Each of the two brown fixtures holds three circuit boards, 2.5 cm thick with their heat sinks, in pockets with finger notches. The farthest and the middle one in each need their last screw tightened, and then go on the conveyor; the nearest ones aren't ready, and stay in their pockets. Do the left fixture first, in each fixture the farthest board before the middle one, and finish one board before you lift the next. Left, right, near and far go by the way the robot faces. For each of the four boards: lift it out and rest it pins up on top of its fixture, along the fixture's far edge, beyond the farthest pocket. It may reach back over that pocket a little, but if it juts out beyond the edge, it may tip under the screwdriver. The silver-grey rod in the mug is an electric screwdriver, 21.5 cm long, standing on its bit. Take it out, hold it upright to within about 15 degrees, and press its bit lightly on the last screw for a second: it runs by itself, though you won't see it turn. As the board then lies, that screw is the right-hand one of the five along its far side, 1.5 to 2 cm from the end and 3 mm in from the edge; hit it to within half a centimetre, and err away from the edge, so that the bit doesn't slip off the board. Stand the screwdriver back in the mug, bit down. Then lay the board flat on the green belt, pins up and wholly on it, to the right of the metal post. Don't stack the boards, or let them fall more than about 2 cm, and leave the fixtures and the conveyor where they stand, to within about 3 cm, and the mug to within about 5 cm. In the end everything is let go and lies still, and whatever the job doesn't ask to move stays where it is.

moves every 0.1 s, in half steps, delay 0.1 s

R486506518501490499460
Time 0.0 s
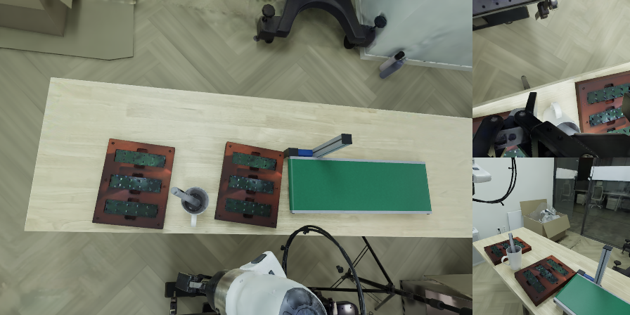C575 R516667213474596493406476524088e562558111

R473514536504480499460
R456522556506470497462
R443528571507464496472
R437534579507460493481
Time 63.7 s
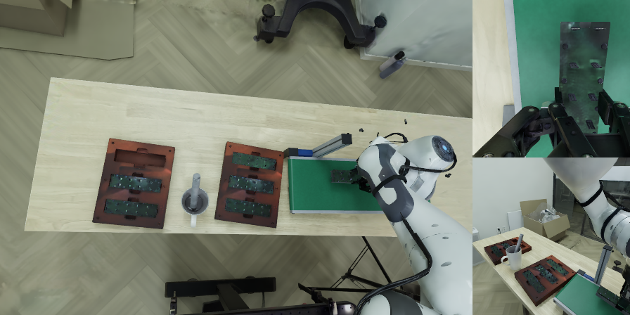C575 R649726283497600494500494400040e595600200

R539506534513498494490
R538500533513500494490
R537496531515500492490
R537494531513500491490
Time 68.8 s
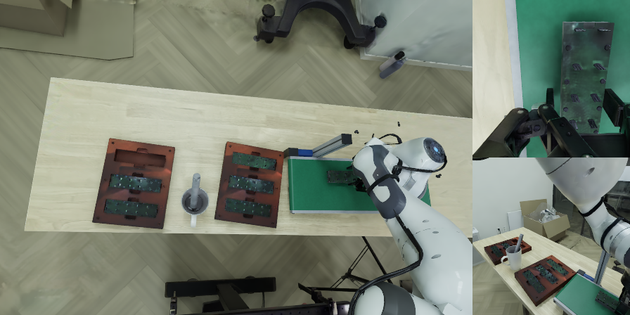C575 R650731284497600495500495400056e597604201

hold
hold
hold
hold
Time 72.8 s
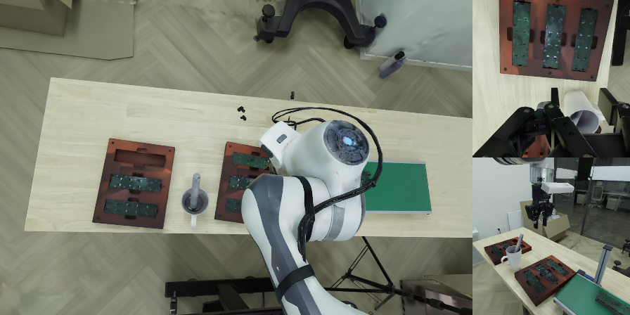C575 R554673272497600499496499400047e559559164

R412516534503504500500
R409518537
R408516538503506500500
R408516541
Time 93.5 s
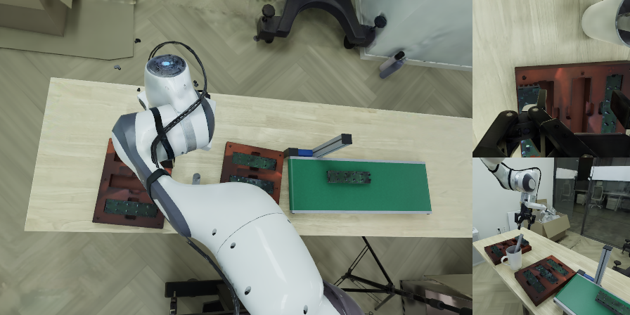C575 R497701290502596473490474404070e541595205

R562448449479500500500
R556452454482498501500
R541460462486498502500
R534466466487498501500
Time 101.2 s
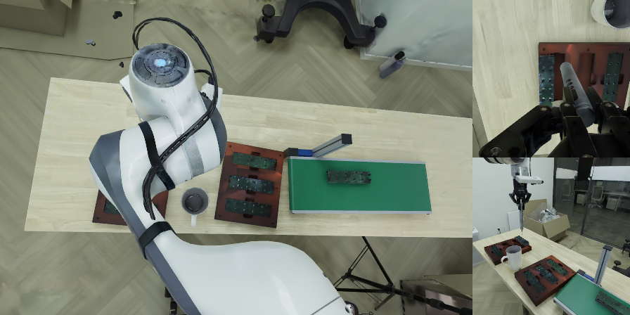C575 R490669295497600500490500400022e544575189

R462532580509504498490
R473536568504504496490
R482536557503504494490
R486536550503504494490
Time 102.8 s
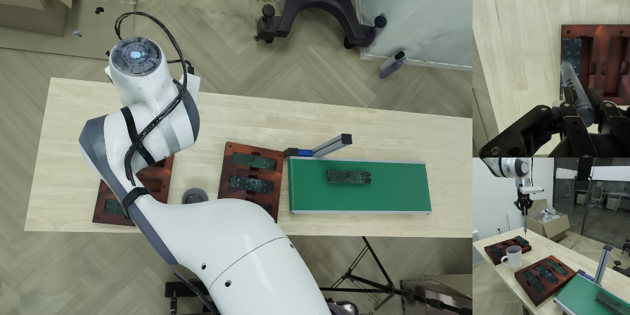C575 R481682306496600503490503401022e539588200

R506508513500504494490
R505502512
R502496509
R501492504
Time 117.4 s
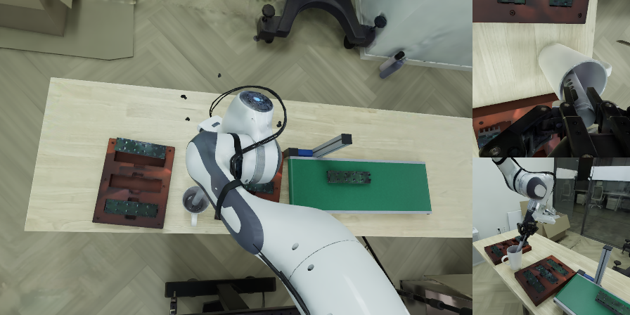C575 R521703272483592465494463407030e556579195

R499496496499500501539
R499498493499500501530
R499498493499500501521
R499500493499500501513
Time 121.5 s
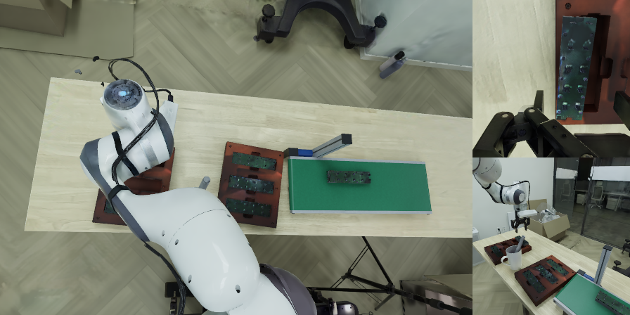C575 R468719304495600500489500401076e528610207

R490530528510502493500
R493528525510502493500
R493530525510502493500
R495534524510502493500
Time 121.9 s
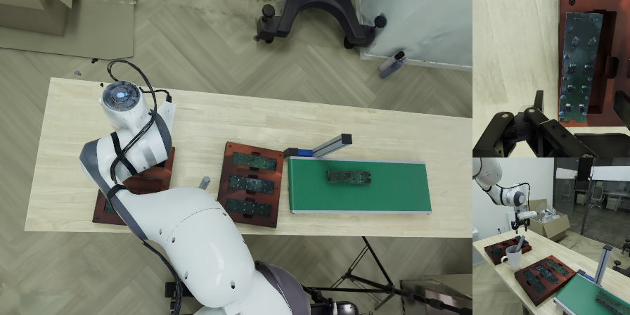C575 R468722305495600501489500401076e527612208

R495534524510502493500
R495528524510502493500
R495522524510502493500
R496516522510502493500
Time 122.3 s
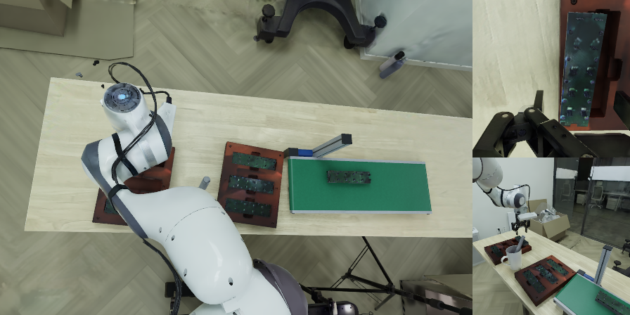C575 R467724305495600501489500401076e527614208

R495514521510502493500
R495514521510502493500
R495514515507502493500
R495512510504500496500
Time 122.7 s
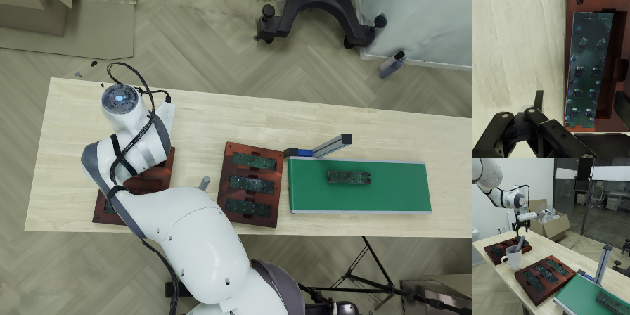C575 R467725307497600504489503401076e526615208

R498508507
R503502506
R504498504
R503496500
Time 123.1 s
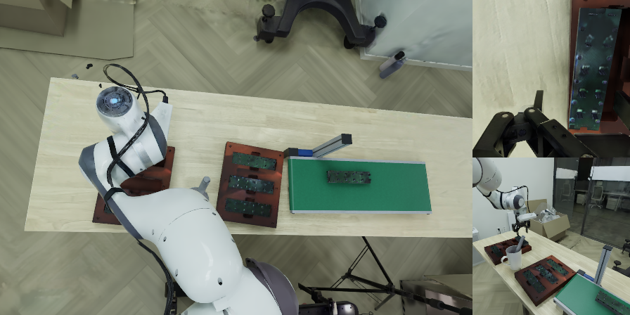C575 R467726308498600505489505401076e525617208

R503498497
R502498496
R502500496
R502500496
R500500494
R500500494
R500500494
R500500494
R501516483496504498500
R503530476493506498500
R501530475493506498500
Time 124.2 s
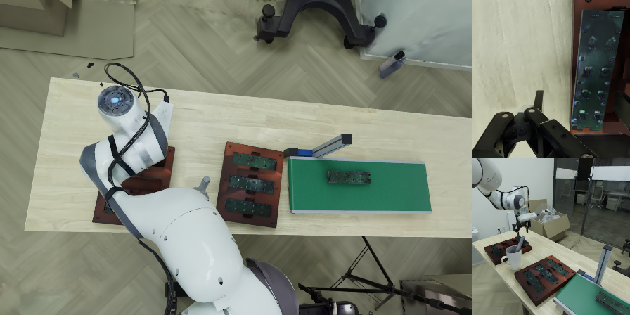C575 R467727308498600505488505401076e525618208

R504534475493504498500
R503532476493504498500
R504528478494504497500
R502520482
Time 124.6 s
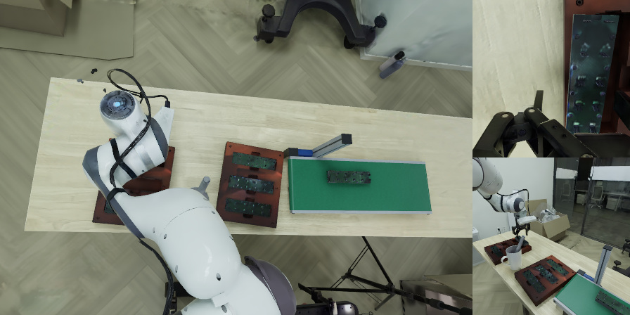C575 R468732306499600502487502401076e524620209

R501516483
R501514486
R502514485496502498500
R499512487
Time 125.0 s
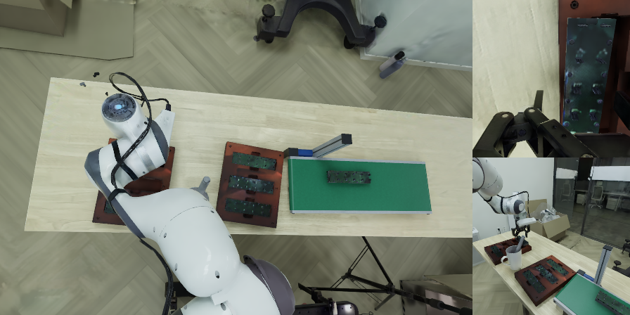C575 R468735304500600501487501401076e524621209

R501514486
R501514486
R499512487
R499508490
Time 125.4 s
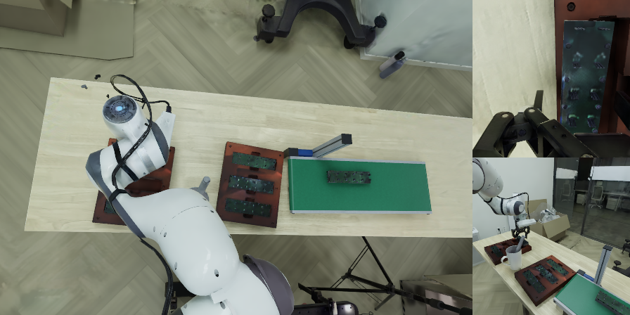C575 R469737303500600500487500401076e524622209

R498504491
R499502493499502499460
R497500494500502500460
R497500494500502500460
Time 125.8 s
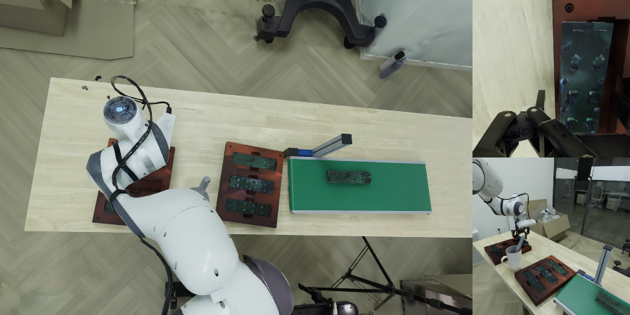C575 R469737303501600500487500401063e524622209

R497500494500502500460
R499498496500500500460
R499498499500500500460
R500498500500500500460
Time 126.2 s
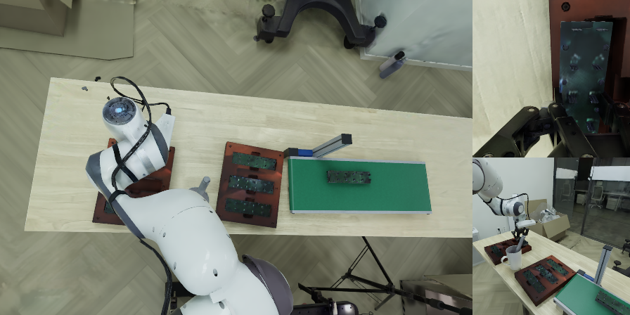C575 R469738302501600499486500401040e524622209

R500498500500500500460
R500498500500500500460
hold
hold
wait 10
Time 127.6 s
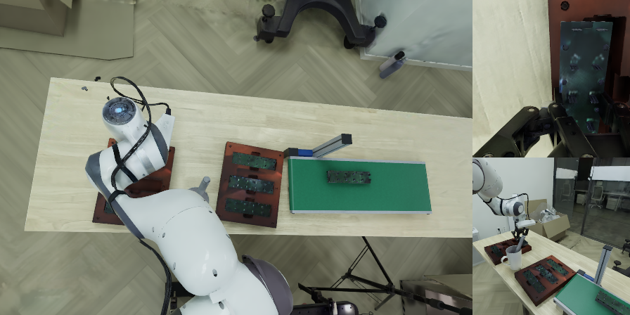C575 R469738302501600499486499401040e524621209

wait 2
R500468500
R500438500
R509392498
R517360492
R546350482
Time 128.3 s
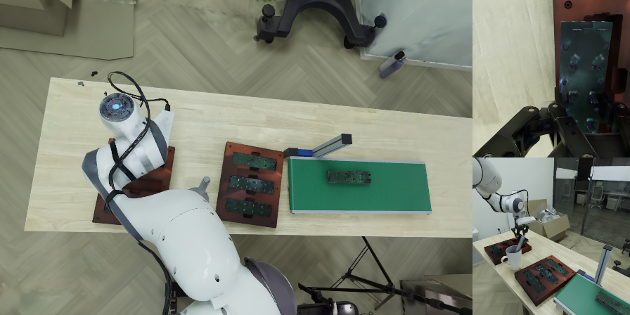C575 R468727304500600502486502401040e525614207

R572354472
R594378466494496500490
R605398461494494500490
R607414457494494500490
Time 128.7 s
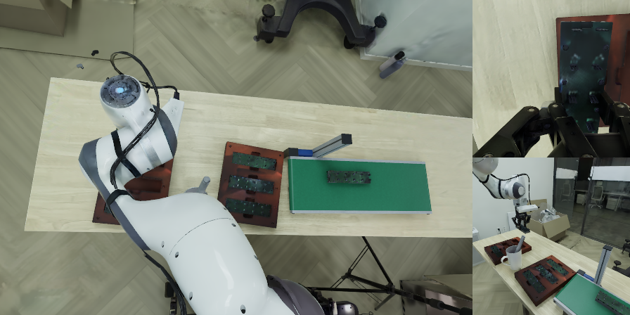C575 R477708304500600502485502401040e530600204

R603422455494494500490
R591432457496492501490
R583438460496492501490
R558454469497492503490
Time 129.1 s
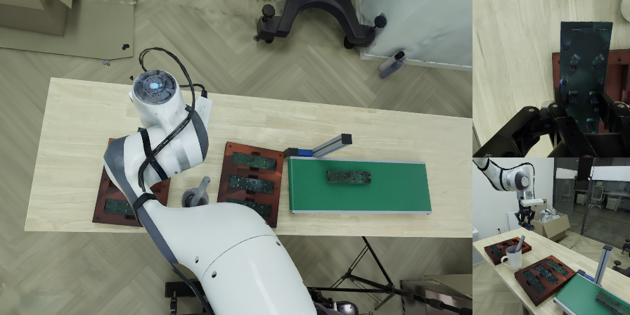C575 R495696299501600500486500401040e539586197

R558460472499492501490
R561462474500492503490
R570460476500492503490
R553466484501494504490
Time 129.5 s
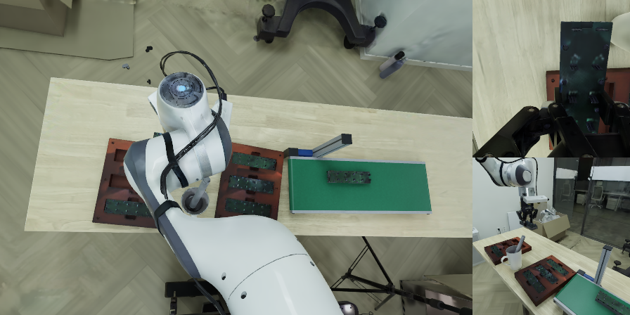C575 R504692295502600499487499401040e543579193

R557470486503494503490
R560472486503492503490
R569474486503492503490
R578478488504492504490
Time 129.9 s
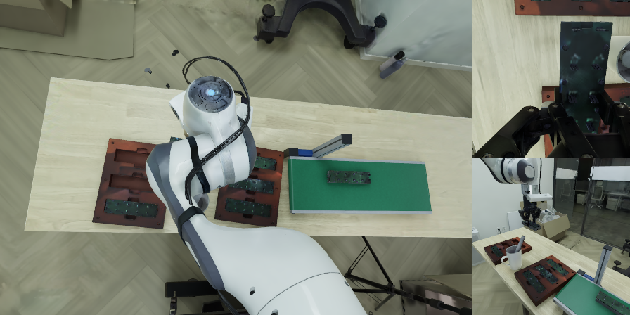C575 R517688291502600497487498401040e548574188

R584480488504492504490
R584484488506492503490
R583490490506492503490
R580492490506492503490
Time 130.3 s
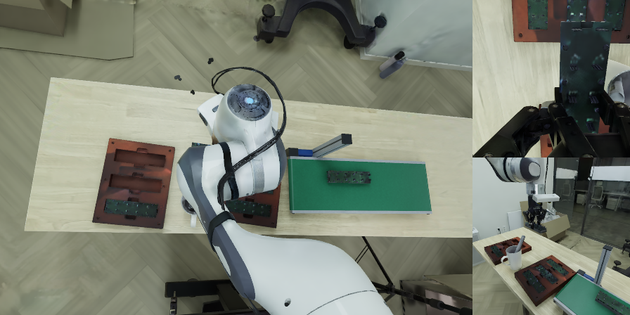C575 R532687288501600497488497401040e553570184

R578496491506490503490
R580496492506490503490
R581496494506490503490
R580496495507492502490
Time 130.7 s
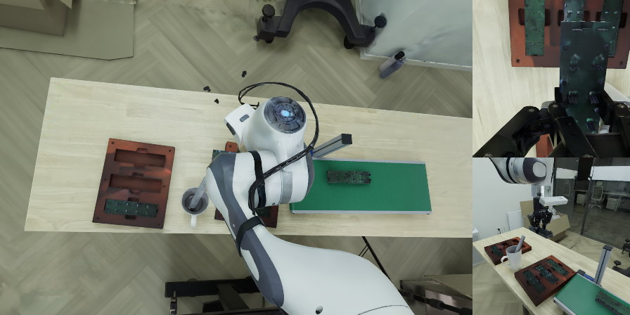C575 R544688285501600497489497401040e556567181

R580496495506492500490
R580496495506492500490
R578496497504490502490
R581496499506490503490
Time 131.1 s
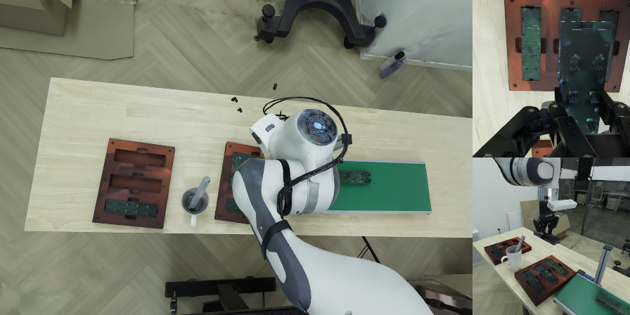C575 R560689280501600497490497401040e560566178

R582496501507490502490
R582496504507492502490
R581500502507492502490
R582502504506490500490
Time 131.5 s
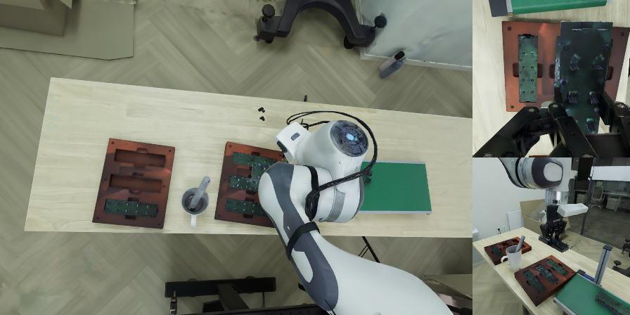C575 R574691277500600497491497400040e564565176

R580502505506490500490
R582506507506490500490
R583508508506490500490
R583510511506490500490
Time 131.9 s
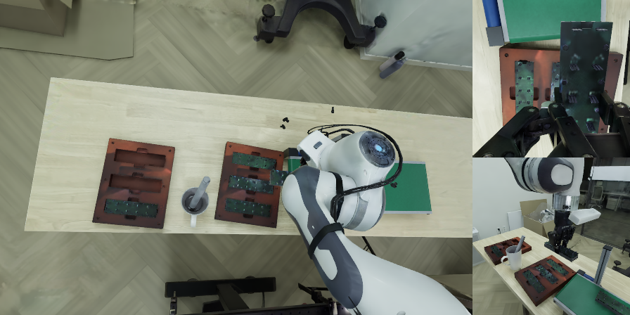C575 R588693273500600497492497400040e567565176

R584514512506490500490
R586520514506490500490
R586524517506492500490
R587530518506492500490
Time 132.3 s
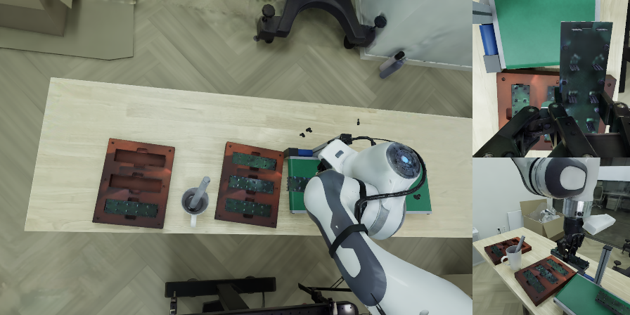C575 R601695269500600497493497400040e571565176

R587532521506490500490
R587534524504490499490
R589534527504490499490
R593536531504490499490
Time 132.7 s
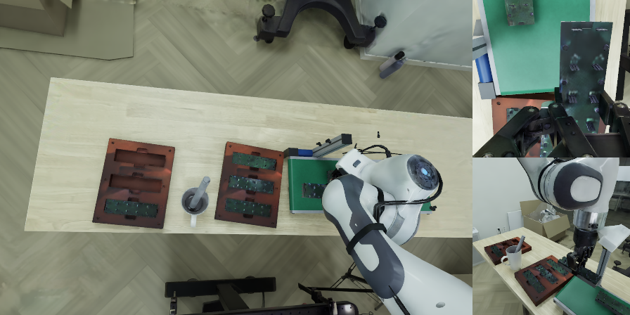C575 R614699265500600498494498400040e575567178

R593536534506490500490
R595538535506490500490
R597540536504490499490
R597540536504490499490
